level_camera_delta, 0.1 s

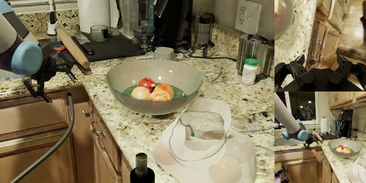R -227 438 856, 48 87 14, -72 48 -51, 85. Camera 488, 0 46 89, 100 0 0

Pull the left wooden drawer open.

R454531506516513497500
